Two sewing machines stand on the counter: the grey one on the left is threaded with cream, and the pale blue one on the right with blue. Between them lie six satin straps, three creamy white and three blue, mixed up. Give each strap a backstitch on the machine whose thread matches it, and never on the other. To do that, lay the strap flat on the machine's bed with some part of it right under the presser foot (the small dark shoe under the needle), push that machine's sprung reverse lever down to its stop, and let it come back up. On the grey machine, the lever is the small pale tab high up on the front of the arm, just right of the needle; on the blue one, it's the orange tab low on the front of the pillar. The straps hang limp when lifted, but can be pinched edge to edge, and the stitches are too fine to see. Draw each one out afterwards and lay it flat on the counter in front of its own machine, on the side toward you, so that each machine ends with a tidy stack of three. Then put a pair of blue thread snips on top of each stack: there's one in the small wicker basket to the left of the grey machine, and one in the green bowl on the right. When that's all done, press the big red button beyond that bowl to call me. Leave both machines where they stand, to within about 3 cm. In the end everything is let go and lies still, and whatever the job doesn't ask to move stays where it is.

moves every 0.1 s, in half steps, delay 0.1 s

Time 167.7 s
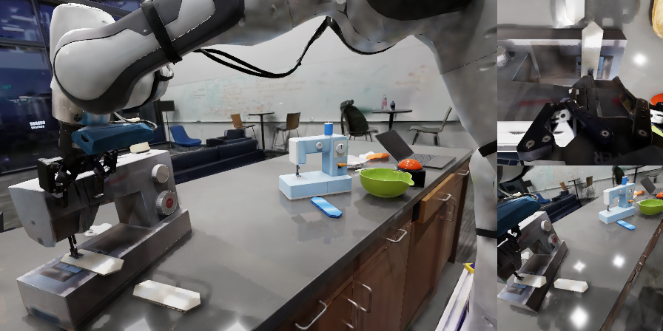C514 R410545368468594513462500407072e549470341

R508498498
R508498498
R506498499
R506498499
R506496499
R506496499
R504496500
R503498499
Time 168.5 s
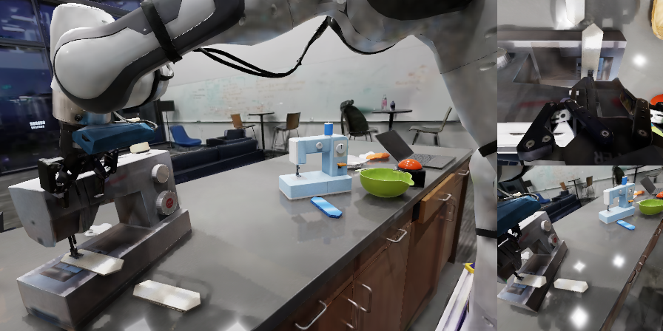C514 R410545368469594512462500407072e549470341

hold
hold
hold
hold
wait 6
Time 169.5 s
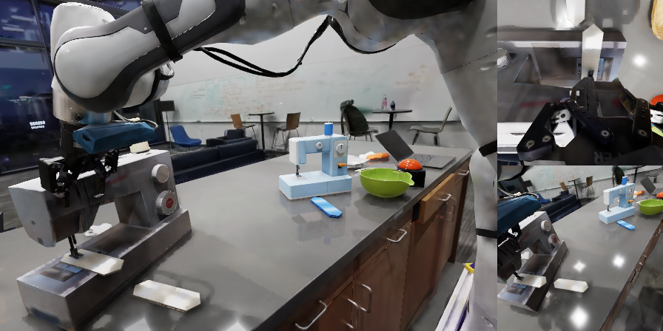C514 R411545368469594512462500407072e549469341

hold
R500502500
R500506500
R498510499
R497514501
R494514501500500500500
R492516502
R489516503
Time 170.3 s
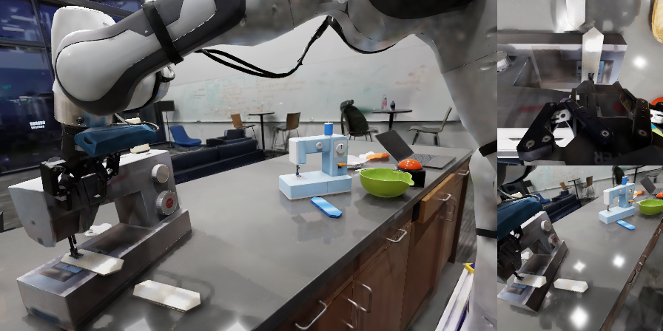C514 R412546367470595512462500407072e549469341

R489518503500500500500
R486514503
R485512505
R485510505
